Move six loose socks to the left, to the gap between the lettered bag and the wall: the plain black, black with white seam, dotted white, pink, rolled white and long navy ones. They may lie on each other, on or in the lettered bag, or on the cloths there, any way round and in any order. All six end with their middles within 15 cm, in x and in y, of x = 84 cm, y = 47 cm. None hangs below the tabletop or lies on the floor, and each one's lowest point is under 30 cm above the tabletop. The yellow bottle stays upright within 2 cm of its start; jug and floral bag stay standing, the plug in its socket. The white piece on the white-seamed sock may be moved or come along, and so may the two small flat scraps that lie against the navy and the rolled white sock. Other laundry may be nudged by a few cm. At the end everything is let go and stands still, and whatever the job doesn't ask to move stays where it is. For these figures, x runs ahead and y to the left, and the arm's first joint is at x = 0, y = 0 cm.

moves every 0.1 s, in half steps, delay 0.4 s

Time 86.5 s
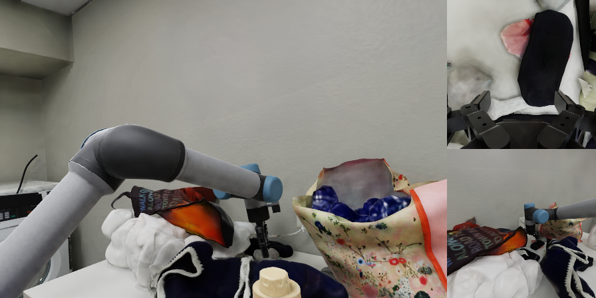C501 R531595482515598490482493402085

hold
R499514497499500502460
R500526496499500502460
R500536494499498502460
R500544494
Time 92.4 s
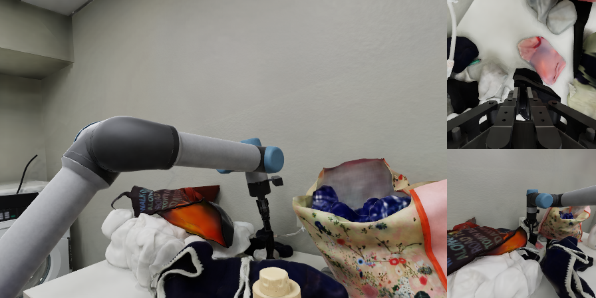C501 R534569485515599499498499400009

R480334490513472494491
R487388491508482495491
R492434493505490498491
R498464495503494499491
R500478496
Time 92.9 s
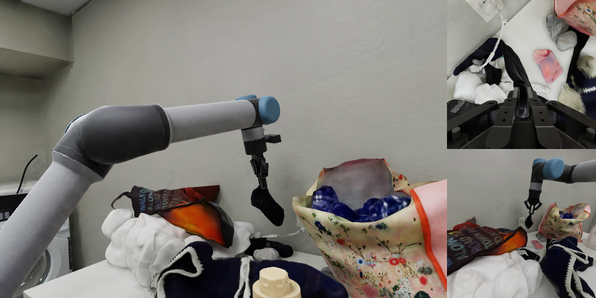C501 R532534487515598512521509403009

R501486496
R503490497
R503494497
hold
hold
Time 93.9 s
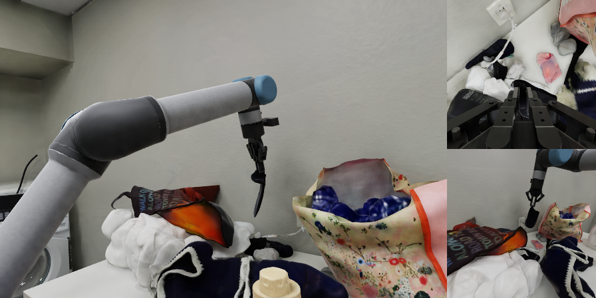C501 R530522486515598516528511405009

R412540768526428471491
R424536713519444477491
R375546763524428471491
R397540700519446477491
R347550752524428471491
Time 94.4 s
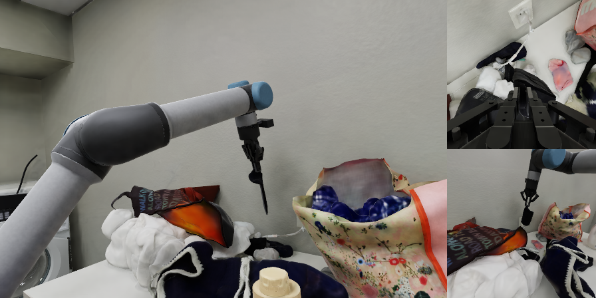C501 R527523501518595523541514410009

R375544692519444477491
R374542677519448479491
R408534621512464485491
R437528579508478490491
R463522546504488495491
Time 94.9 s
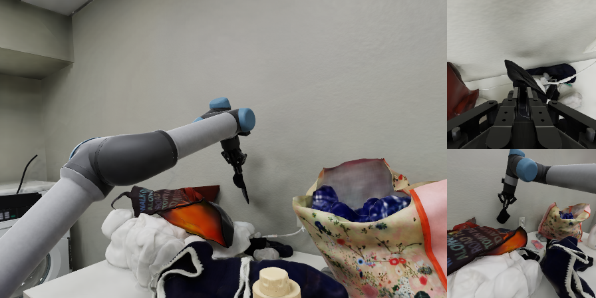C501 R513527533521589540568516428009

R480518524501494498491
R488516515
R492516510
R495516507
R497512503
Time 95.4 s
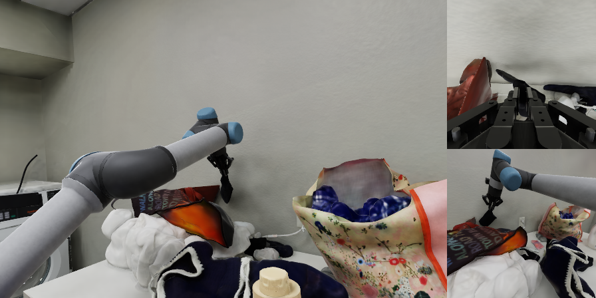C501 R499530553519584551583514446009

R500508500
hold
hold
hold
hold
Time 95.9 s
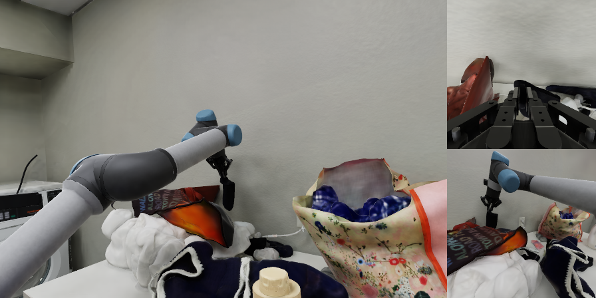C501 R497532555519584551583514447009

hold
hold
R503496499
R503494499
R501494498
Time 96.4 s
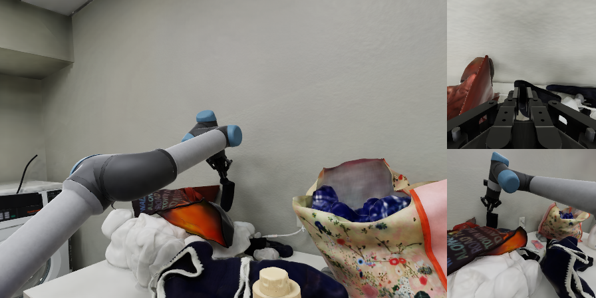C501 R497533555518584551583514447009

R500494500
R500494500
R500496500
R500496500
hold
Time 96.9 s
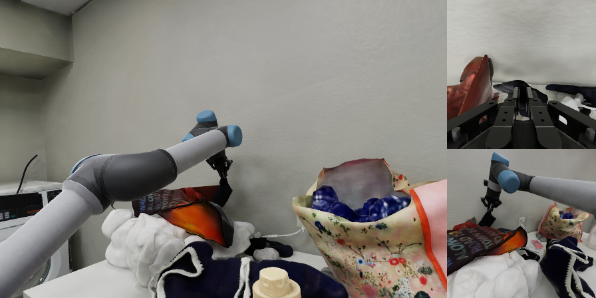C501 R497533555518584551583514447009

hold
hold
hold
hold
hold
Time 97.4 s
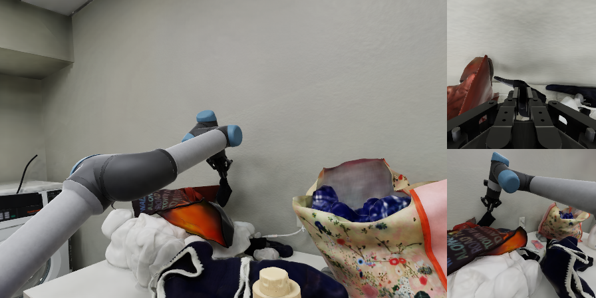C501 R497533555518584551583514447009

hold
hold
hold
hold
hold
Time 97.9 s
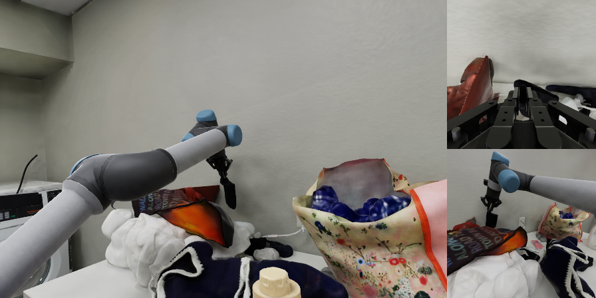C501 R497532555519584551583514447009

hold
hold
hold
hold
hold
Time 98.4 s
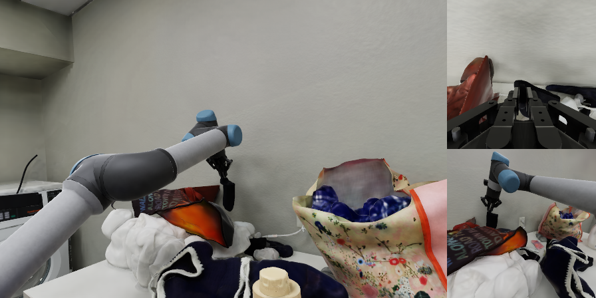C501 R497532555519584551583514447009

hold
hold
hold
hold
hold
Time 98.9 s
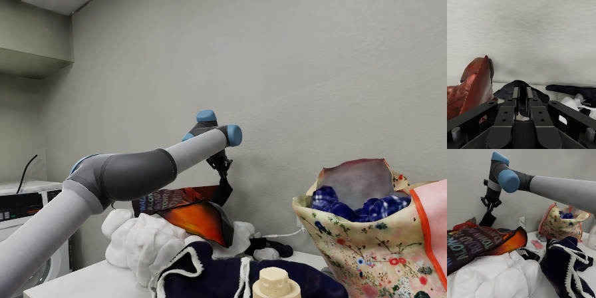C501 R497532555519584551583514447009

hold
hold
hold
hold
hold
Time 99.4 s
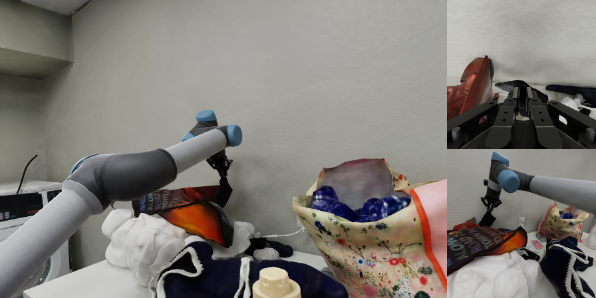C501 R497532555519584551583514447009

hold
hold
hold
hold
hold
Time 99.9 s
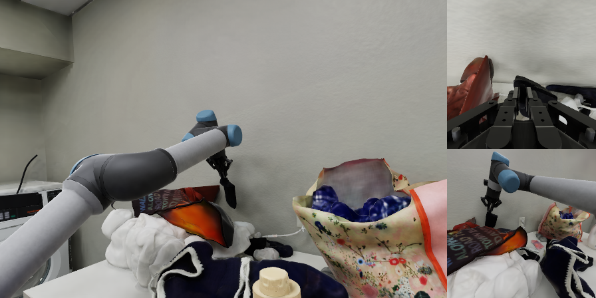C501 R497532555519584551583514447009

hold
hold
hold
hold
hold
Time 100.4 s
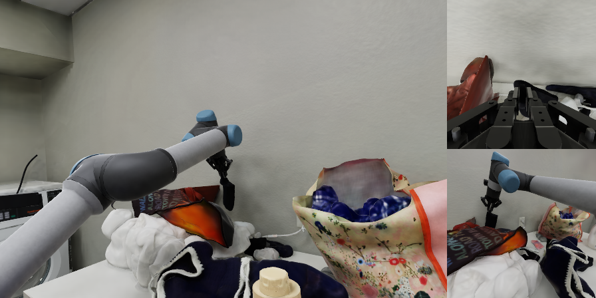C501 R497532555519584551583514447009

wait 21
R509558514499496504491
R525688540493490512491
R537818555490484520491
R533794549490486520491
R524730533492490514491
R517704522495492513491
R511640511496494509491
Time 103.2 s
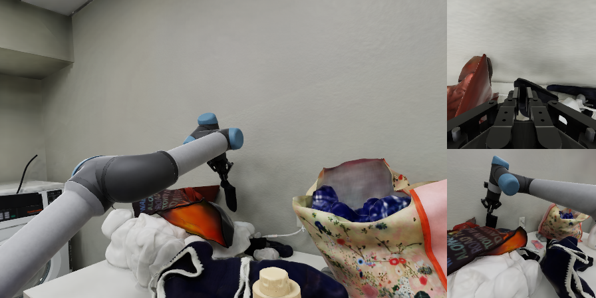C501 R498539557516585551584515448009

R508600507497496507491
R505562504498498506491
R502538501
R502522501
R502516501
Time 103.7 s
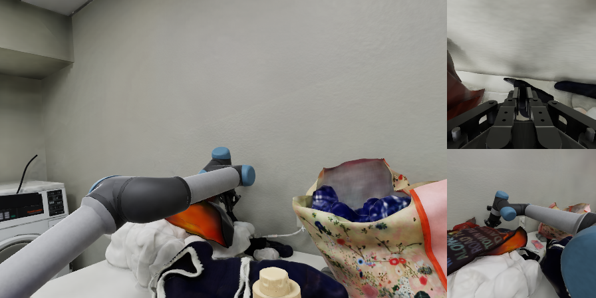C501 R502574562507587548585520452009

R502512501
R500508500
R500502500
hold
R500492500501500498527
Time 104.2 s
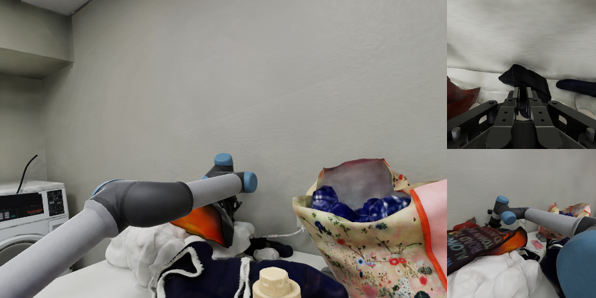C501 R502579562505588548585521452009

R500488500501500498527
R500488500500500500527
R500488500500500500527
R500488500500500500519
R500490500
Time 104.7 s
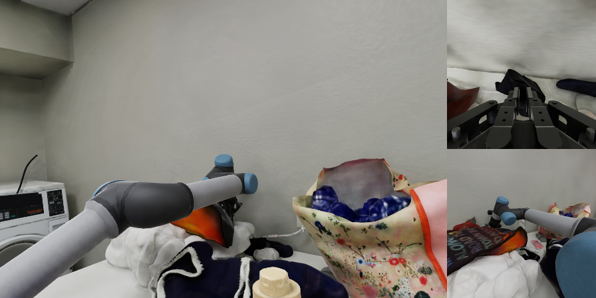C501 R503580562505588548585521452009

R500494500
R498494499
R498496499
hold
hold
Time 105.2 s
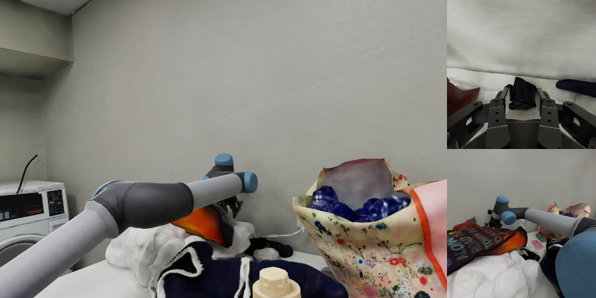C501 R503579562505588548585521452036

hold
R500496500
R500494500
R500494500
R500494500
R500494500
hold
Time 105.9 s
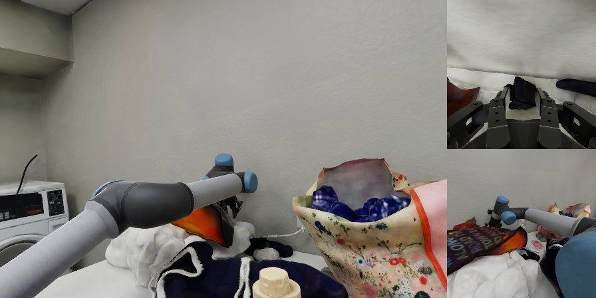C501 R503579562505588547585521452036

R513486483496500499500
R543454437489502496500
R581408368479506494500
R612360286467508492500
R598376308471508493500
R598352253464508493500
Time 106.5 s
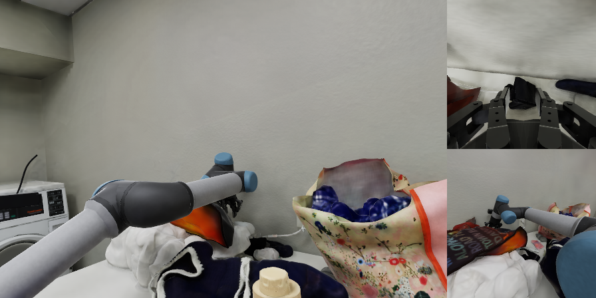C501 R503578562505588547585521452036

R569392310472506496500
R562376260467508498500
R543408315475506499500
R535396276470506499500
R523398269468504500500
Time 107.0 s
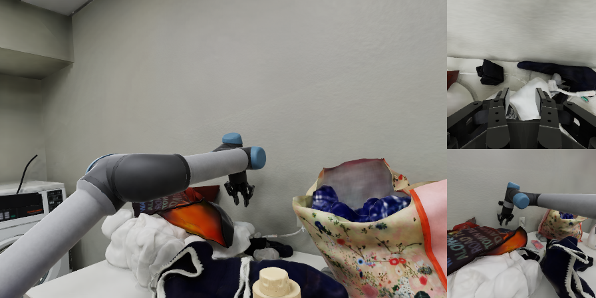C501 R515563540510593536584512447036

R513412293472504500500
R508438347478502500500
R503464403487502501500
R501482447493500502500
R501494475
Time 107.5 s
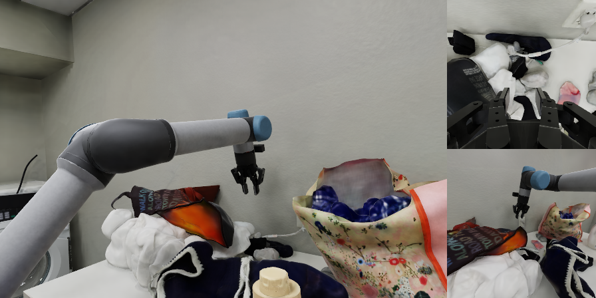C501 R523544504512597520582501443036

R501500487
R502502494
R501504496
hold
hold
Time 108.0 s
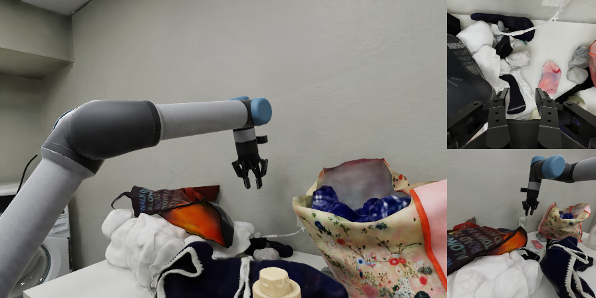C501 R524537489512598513582497443036

hold
hold
hold
R500514500
R501556492499492504500
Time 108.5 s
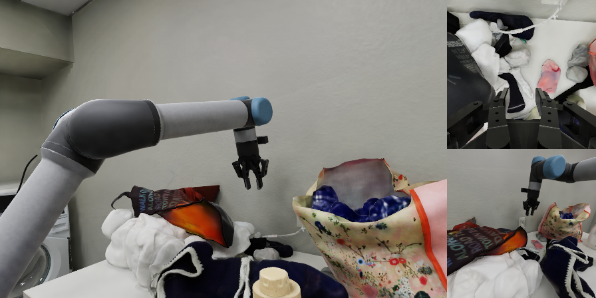C501 R524538488512599512582497443036

R500616478496482509500
R494680459494470517500
R482736435493460523500
R481696443495468519500
R466718427497464520500
R448724413498462523500
R432730403500460523500
R443678420499468519500
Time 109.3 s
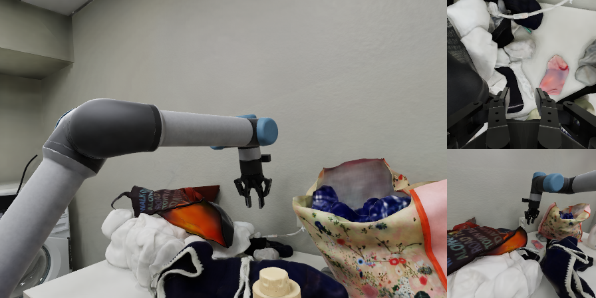C501 R524557484505599511588501452036

R441654426501472515500
R451612443502480511500
R466576459502486507500
R478546474500492504500
R488524487
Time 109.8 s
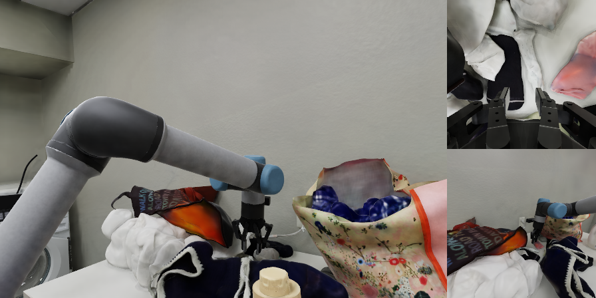C501 R516590472491599509595511470036

R494510493
R499502497
hold
hold
hold
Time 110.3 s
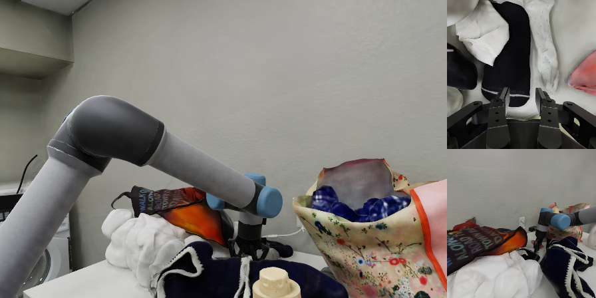C501 R511601466487599508596515476036

R500510500
R500524500
R500536500
R500546500
R500548500
R500540500499500502464
R498530499499500502464
R498522499499500502464
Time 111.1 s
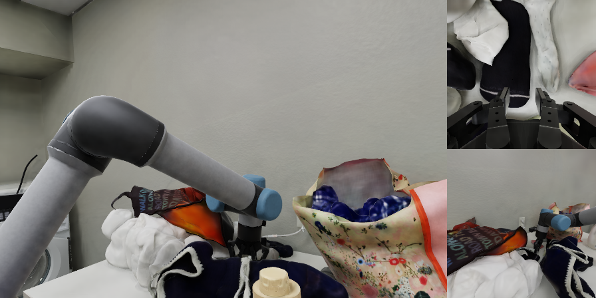C501 R511603466487599508596515477036

R498516499
R498514499499500502476
R498512499499500502490
R498510499499500502491
R498508499499500502491
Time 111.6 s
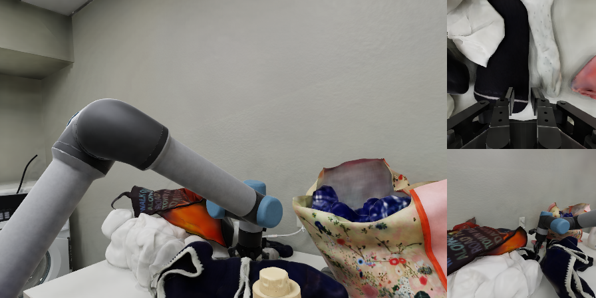C501 R512607466487599509596515477017

R498506499
R498504499
hold
hold
R501490496
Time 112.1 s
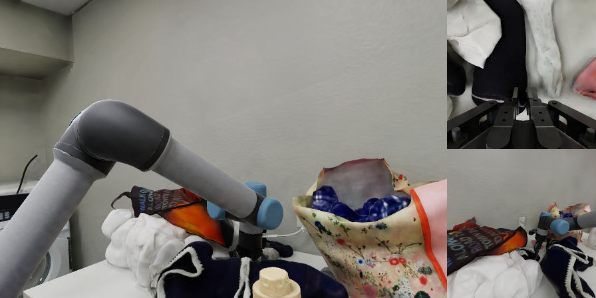C501 R512608466487599509596515477009

R502478494
R505466493
R505456491
R508446490
R510440491
R510438491
R509438493
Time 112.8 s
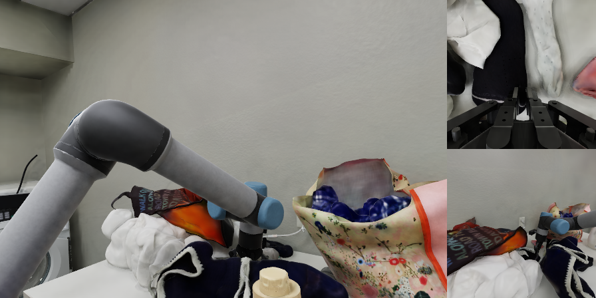C501 R511608465486599508596516477009

R509438493
R509436493
R510436491
R510434491
R510434491
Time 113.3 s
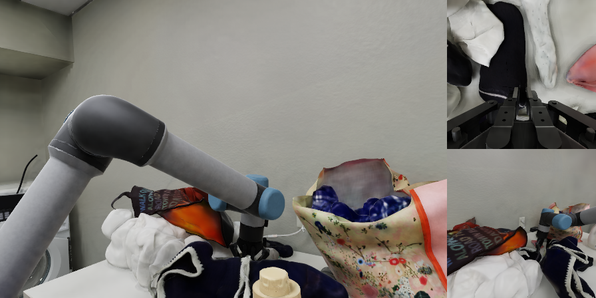C501 R512601464485599508596516477009

R510434491
R510434491
R510436491
R508448495
R508460497
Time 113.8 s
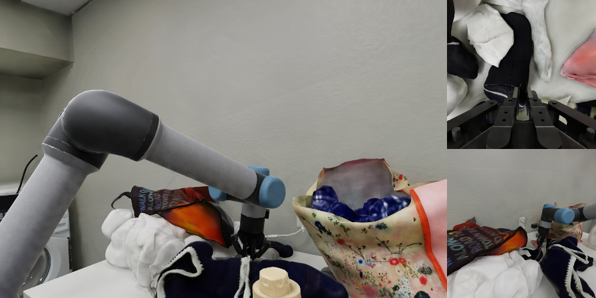C501 R513594462485599508596517477009

R505470498
R504476500
R504480500
R504482501
R502488501
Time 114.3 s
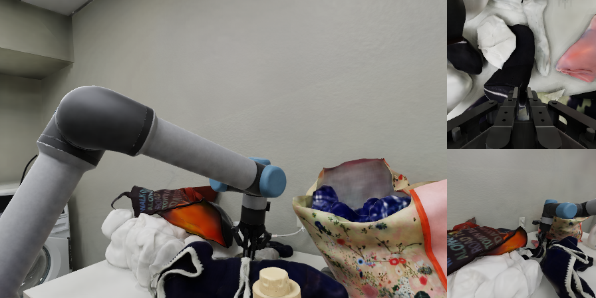C501 R514588461485599508596517477009

R502492501
hold
hold
R498504499
R498504499
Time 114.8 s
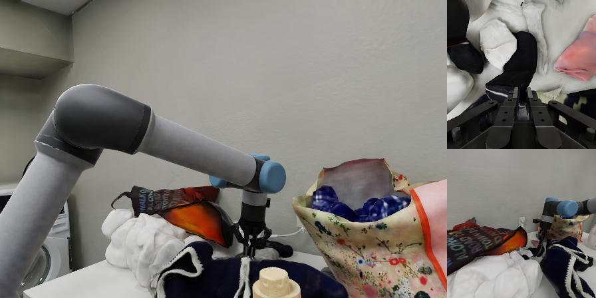C501 R514586461486599508596516477009

R498504499
R498504499
R498504499
R498504499
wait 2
R504494506501502498491
R521468519500504496491
R539430537501508492491
R561384558501514485491
R576340576503518482491
R580300587504524478491
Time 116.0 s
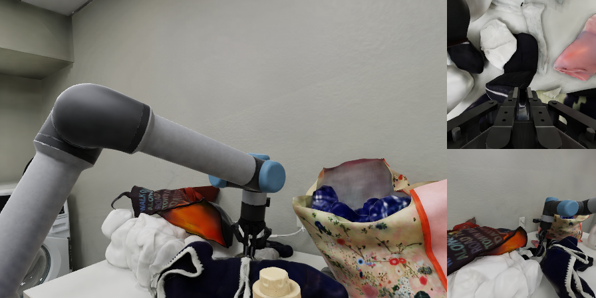C501 R515585461486599508596515476009

R576270592506528474491
R556316571503522480491
R545306567505522481491
R533302558505524481491
R522292554508524479491
